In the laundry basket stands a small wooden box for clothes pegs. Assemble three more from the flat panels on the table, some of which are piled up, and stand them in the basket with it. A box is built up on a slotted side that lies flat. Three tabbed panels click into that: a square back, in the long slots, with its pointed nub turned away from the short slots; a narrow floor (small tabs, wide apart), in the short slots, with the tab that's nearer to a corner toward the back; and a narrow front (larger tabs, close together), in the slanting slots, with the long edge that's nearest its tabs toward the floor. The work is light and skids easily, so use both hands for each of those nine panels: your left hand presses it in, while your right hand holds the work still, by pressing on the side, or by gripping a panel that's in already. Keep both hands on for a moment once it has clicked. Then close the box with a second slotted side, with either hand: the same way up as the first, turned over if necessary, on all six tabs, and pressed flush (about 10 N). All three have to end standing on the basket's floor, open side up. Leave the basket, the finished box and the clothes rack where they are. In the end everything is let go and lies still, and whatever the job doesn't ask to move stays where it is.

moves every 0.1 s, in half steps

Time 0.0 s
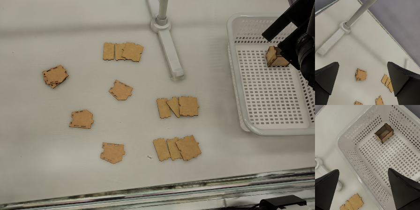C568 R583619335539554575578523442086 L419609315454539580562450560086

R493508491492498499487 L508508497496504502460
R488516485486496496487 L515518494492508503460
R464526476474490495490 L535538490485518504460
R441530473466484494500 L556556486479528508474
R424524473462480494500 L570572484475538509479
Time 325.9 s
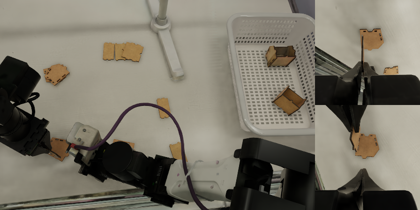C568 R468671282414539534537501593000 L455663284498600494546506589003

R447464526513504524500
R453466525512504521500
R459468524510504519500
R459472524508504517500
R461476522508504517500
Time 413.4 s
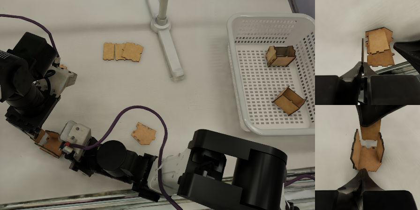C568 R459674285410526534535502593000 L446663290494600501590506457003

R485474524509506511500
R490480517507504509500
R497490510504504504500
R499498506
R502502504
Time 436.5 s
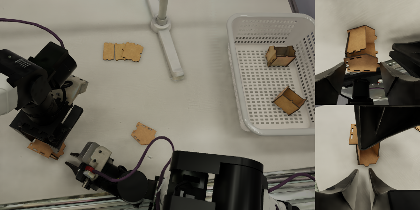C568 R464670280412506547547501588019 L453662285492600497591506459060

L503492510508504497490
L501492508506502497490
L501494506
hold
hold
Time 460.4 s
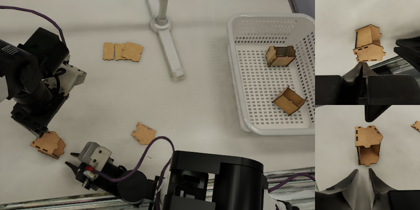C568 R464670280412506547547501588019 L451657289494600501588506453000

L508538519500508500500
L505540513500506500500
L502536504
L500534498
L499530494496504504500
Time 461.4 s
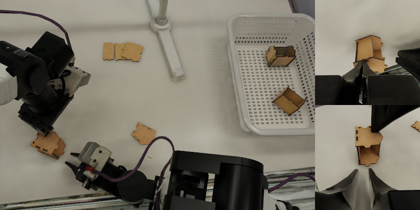C568 R464670280412506547547501588019 L452663291494600502588506452000

L503604492490504501500
L505616494490504501500
L507624495492504499500
L494624467492504499500
L481624439492504499500
L481624439490504499500
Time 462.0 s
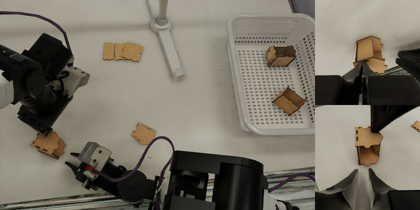C568 R464670280412506547547501588019 L452663291496600507588506452000

L475624471486504502500
L470624501477504507500
L468624513475504507500
L500624520479506510500
L527624531489506511500
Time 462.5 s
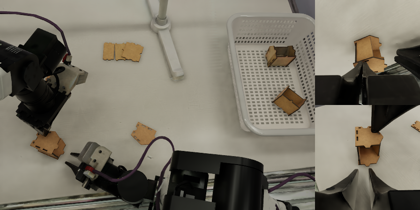C568 R464670280412506547547501588019 L452663292499600498588499453000

L529622531497508512500
L536622502503506508500
L544622471508504501500
L544622471508502497500
L516622462503500492500
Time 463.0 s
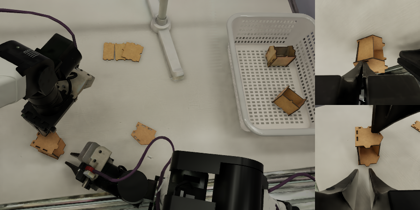C568 R464670280412506547547501588019 L452663291488599501585511449000

L490622449493496487500
L478622441489496487500
L475624469483498490500
L472624499476500497500
L468624513473500503500
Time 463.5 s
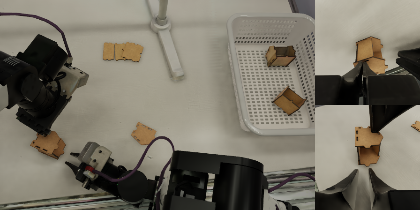C568 R464670280412506547547501588019 L452663291499600505587503451000

L500624520479502508500
L527624529489504511500
L529622531497506510500
L536622502503504506500
L544622471506504501500
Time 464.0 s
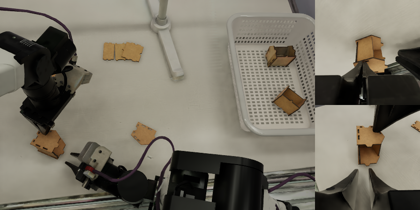C568 R464670280412506547547501588019 L452663292492600496587505451000

L544622471508502497500
L516622462503500492500
L492622447493496487500
L480622441489496487500
L477622469483498490500
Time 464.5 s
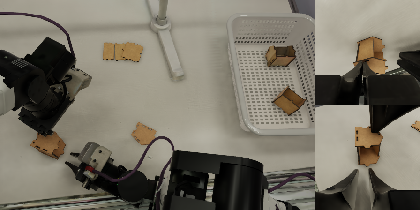C568 R464670280412506547547501588019 L452663291494599509586510450000

L472624499476500495500
L468624513474500501500
L500624520479502508500
L529624529489504511500
L529622531497506512500
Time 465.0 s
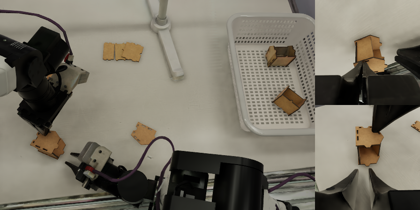C568 R464670280412506547547501588019 L452663292497600495588501452000

L536622502503504508500
L544622471508504501500
L544622469508502497500
L518622462503500492500
L492622447493496487500
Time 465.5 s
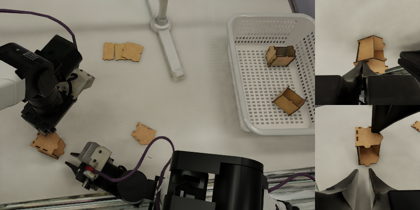C568 R464670280412506547547501588019 L452663291489599505585512449000

L481622439488496485500
L496622467483498488500
L509624495474500495500
L509624495474500501500
L507612493478500502500
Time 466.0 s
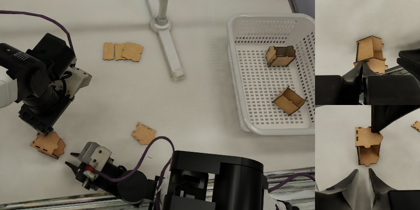C568 R464670280412506547547501588019 L452663291493600503586507450000

L507600493488500499500
L507564495492500497500
L505528494494500497500
L505496494496500498500
L501468492
L501462492496500500500
L501458494
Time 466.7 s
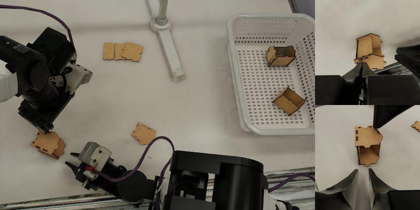C568 R464670280412506547547501588019 L453659292494600502586507450000

L497474490
L495488487
L497498490
L499500494
L500500496
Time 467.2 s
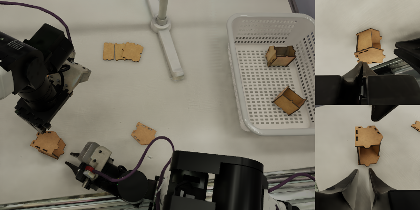C568 R464670280412506547547501588019 L452657291493600501586506450000

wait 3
L502504498
L504506498502500498500
L507512495502502498500
L509518491502504498500
L510528485
L512536481500506498500
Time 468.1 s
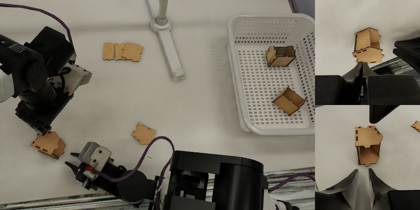C568 R464670280412506547547501588019 L453658290493600501586506449000

L510538483
L508536487500504500500
L505528492
L505524494
L502520496
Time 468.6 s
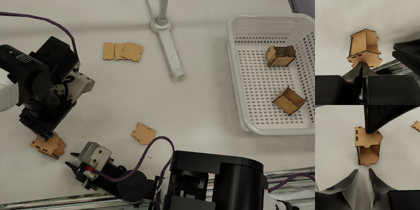C568 R464670280412506547547501588019 L453661288494600501585506447000

L502518496
L502528496
L503540494498500500500
L505568494
L507590495494500501500
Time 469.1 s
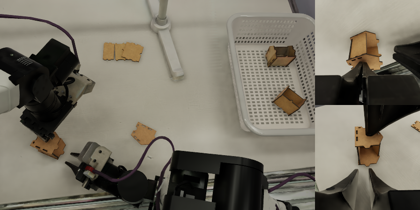C568 R464670280412506547547501588019 L453663288494600501585506447000

L505592494
L506602497
L508610499
L495610471
L480608445
L477608475
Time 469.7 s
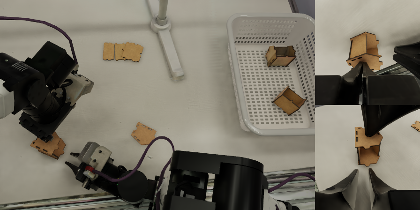C568 R464670280412506547547501588019 L453663288497600507585506447000

L473608507487500505500
L472610519479500508500
L503608527481502510500
L532608534491504511500
L532608534501506510500
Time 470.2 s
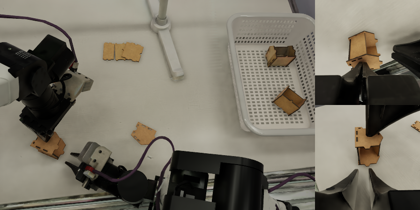C568 R464670280412506547547501588019 L453663288495600495586501448000

L538606506507504507500
L545606479510502497500
L545606477511500495500
L518606466503498490500
L491606453494496485500
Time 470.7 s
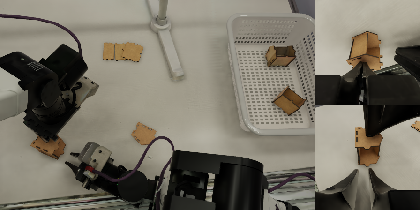C568 R464670280412506547547501588019 L453663288487599504583513446000

L478606445490496485500
L477608475483498488500
L473608505476498495500
L472608517475500503500
L503608525479502508500
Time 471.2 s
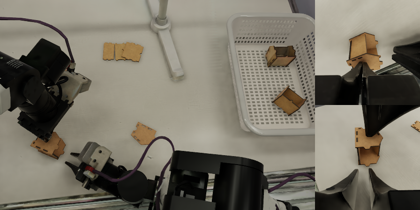C568 R464670280412506547547501588019 L453663288500600501586501449000

L532606534491506511500
L500500500500500500500
L500500500
L500496500507498493500
L502504500505500494500
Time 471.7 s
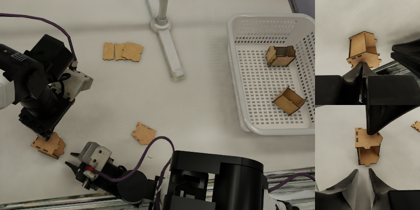C568 R464670280412506547547501588019 L454662288499600500586501449000

L500512498
L500514498
L498514498
L495506491496500500500
L492498485494500501500
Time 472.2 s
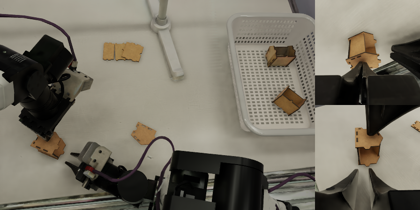C568 R464670280412506547547501588019 L454662288500600500586500449000

L493476491498500502500
L492458497500500502500
L488444515515500496500
L486436537529498491500
L473444543542496487500
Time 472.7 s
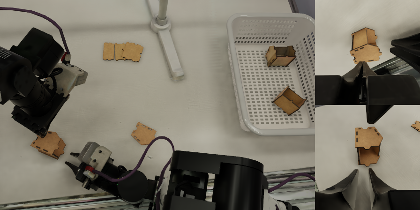C568 R464670280412506547547501588019 L452656290502600506587501450000

L465454546548494483500
L458466550552494482500
L455480545550496482500
L456484547551496480500
L458482550553498480500
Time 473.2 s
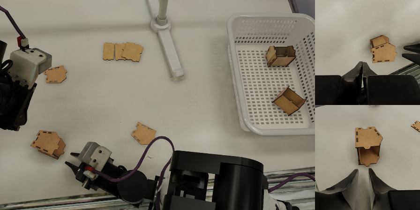C568 R464670280412506547547501588019 L443650295512593535591504459000

R496500498500498500500 L463484544546496483500
R492502495500494500500 L469486539540498486500
R485508494500490500500 L483492530527500491500
R479514494500486498500 L489498523519502494500
R470520499500486498500 L498498520513504495500
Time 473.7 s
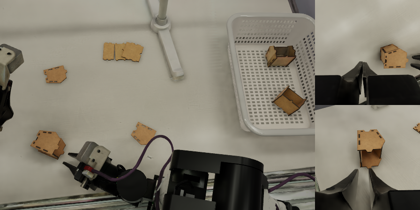C568 R463669280411505544545501590019 L437649298515585551594504465000

R465534504499488494500 L502498518508504497500
R476538501499490492500 L502498516508504499500
R477536504499492492500 L502498514506504499500
R479532504499494492500 L502498514506502501500
R477528505499496492500 L502498514506502501500
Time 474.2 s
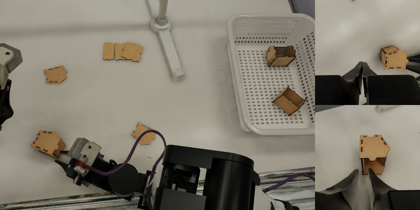C568 R458670281409504541542502591019 L437649298517584552593504464000

R481528506499496492500 L503500512
R485530504499496492500 L501502510
R485530506499496492500 L502502504
R483528506499498494500
R485526504501498494500
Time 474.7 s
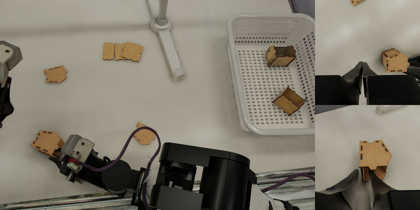C568 R454670283409503541541502591019 L437649300517582555593505464000

R490526501501498494500
R496528500499498492495
R498526500499498492495
R498524500499498492491
R498522500501498494494
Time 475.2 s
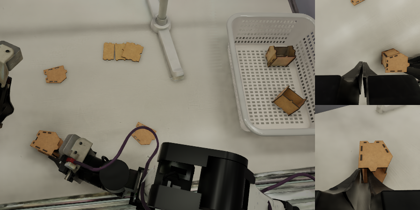C568 R453671283409504541541502591012 L437649300517582554593505464000

R498522500501498494494
R500518500
R500510500
hold
R498496502
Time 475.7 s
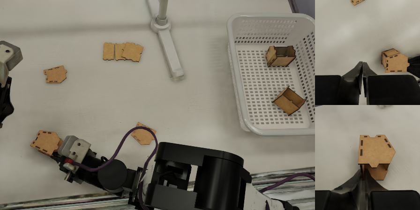C568 R453674283409507540541500591006 L437649300517582554593505464000

R498496502
R498496502
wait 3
R500498500500500502495
R500498500500500502495
hold
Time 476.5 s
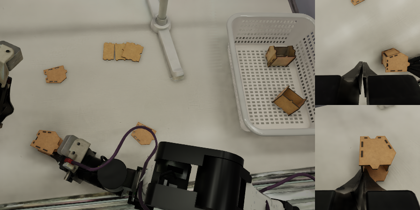C568 R453674283409507540540500591002 L437649300516582554593505464000

R500500500
R502500498498500498500
R502498498
R510486499491500495499
R518474500483500494499
R543466509469502492499
R566460518457504491499
R584460525451508492499
R588466526449510492499
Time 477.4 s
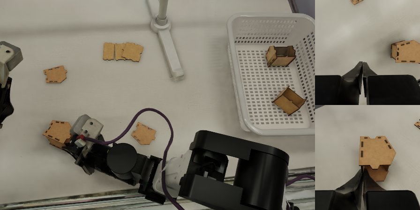C568 R462667288411517542544514589002 L437649300516583554593505464000

R575482514455508491499
R578494509453506489499
R582498507451506488499
R578500505455506489499
R581490509455510491499
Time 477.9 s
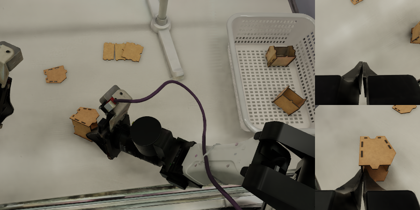C568 R475664294415530543551531580002 L437649300516583554593505464000

R582488507455510491499
R578496501457508489499
R584494505455510489499
R584496501453510489499
R581500499455510489499
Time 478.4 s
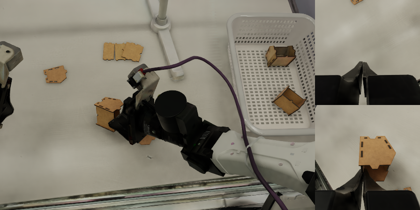C568 R488659300419541542558545567002 L437649300516583554593505464000

R582492503455512491499
R580484503455512491499
R572480504458510493499
R571470510458512495499 L500502504500498498540
R572470508458512495499 L499502506498494498540
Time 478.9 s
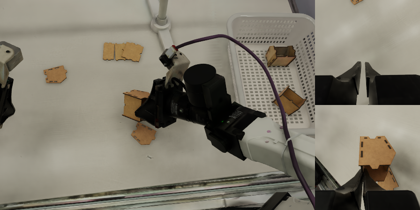C568 R505655307427555541568556547002 L437649300516583554593505464022

R568476504458512493499 L499502508498492498540
R570472504458514493499 L502506518492486495540
R572472502458514493499 L503508528489480495536
R568472500460514494499 L504508535487478494522
R572470502460516494499 L507502549487474494500
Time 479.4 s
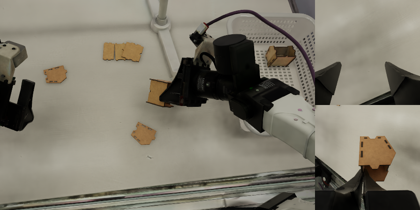C568 R519649314435565538575561525002 L437654301514588545596500471078

R572472500458516493499 L509498559487470494500
R565476497460514494499 L511498560487470494500
R568482500461514492499 L511504562482468496500
R569490496457514489499 L509506559480466498500
R563492493459512489499 L508504555480468498500
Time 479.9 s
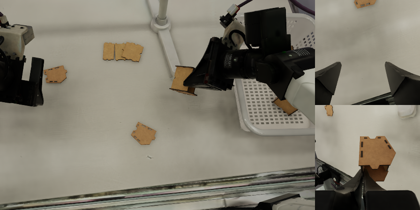C568 R531643320442573536579561505002 L440656310510593536599495485078

R567488497459514489499 L508508551478468500500
R569486498459516489499 L509510545474466499500
R563488495461516492499 L509508541476468501500
R567490497461518490499 L509512541476468501500
R569494498459518489499 L510514539473466503500
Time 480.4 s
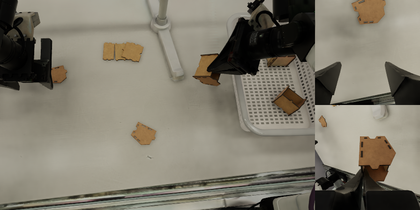C568 R545638328451582529581555482002 L443660321505598521600494504078

R563496497463516488499 L508510537475468503500
R572498500461520486499 L508512539473466505500
R577500497460522483499 L508512537471466507500
R569498494461520486499 L507508531473468507500
R575500496460522483499 L508514537475472507500
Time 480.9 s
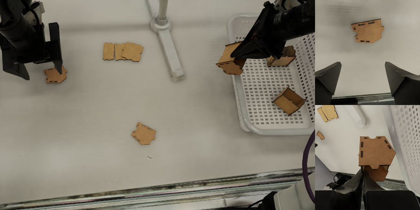C568 R559635335460589523580546462002 L446664332501600507598498522078

R575502492456524483499 L508518539479474508500
R566500489460522483499 L506514539483478508500
R569502496462526484499 L504522533487482507500
R569502496462528484499 L502524520491486505500
R566500503464530484499 L502524518493490505500
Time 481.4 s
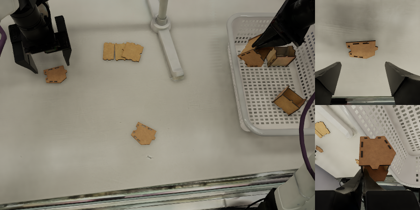C568 R572634343471594516577533446002 L448670340498600500595502531078

R565518511468534480499 L499522510494492503500
R557536512468538478499 L497516506496494504500
R542538505472534481499 L496510498496496504500
R528556497472536479499 L496502498
R519574488470538479499 L496502498
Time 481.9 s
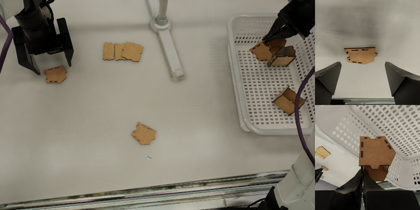C568 R580639350482598512569521431002 L449672341497600498594503533078

R514572483472534479499 L496502498
R508582481472530481499 L496502498
R500582482476526481499 L496502498
R493582477476522483499 L496502498
R490562479479514488499 L496502498
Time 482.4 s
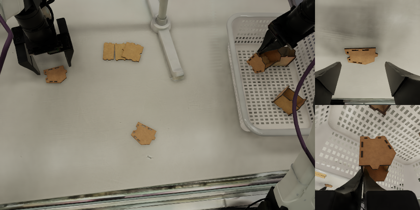C568 R583653349493600503556506418002 L448673341497600497594504533078

R490552481483510490499
R492544479483508492499
R491544471483506492499
R489542471481504492499 L500496502
R489540469483502494499 L500496502
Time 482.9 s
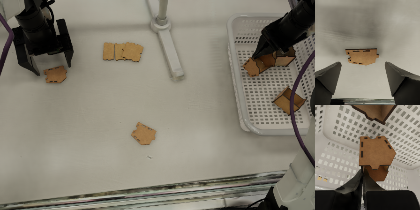C568 R583659350495600501553503415002 L448673340496600497594505534078

R491530471485502494499 L500496502
R491528469485500494499
R492526467483500494499
R492528465483500494499
R490528465482500496499
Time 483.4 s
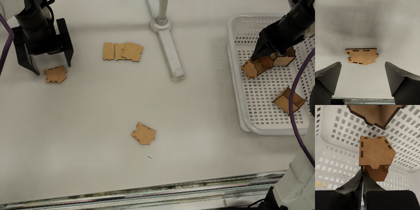C568 R582662350495600500553503415002 L448673341496600497594505534078

R490526463482500496499
R490520465482500496499
R490516467482500496499
R490516467482500496499
R490514467484500496499
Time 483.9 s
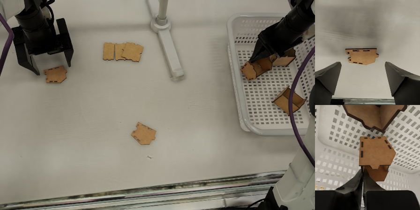C568 R582663349495600499553502415002 L448673341496600497594505534078

R490512467484500496499
R491510469484500496499
R495504475488500497499
R500502482492500497499
R503502488
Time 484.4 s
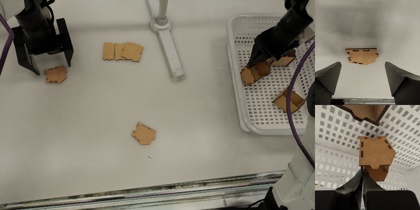C568 R581665346497600493553496415002 L448673341496600497594505534078

R503502494
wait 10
R500500504 L500502502
R501502506 L500504504502500500500
R501508506 L502514504
R501514506 L502522500
R501514506 L502522500
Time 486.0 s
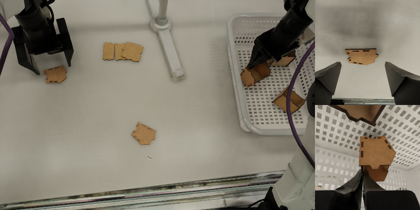C568 R581665345498600493553495415002 L448673341496600497594505534078

R500518504 L502528498
R500518500 L501532492498502502500
R500520498 L501536488
R500518498 L501536488
R500514500 L501536488
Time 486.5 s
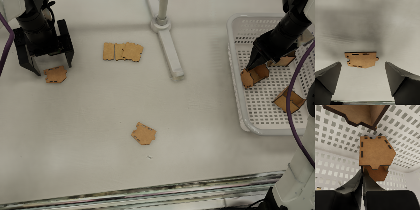C568 R581667345498600492553495415002 L448675341496600498594504534078

R500512500 L501534490
R500508502 L501532490
R500508500 L501528492
R500506500 L501524492
R500506500 L501522490
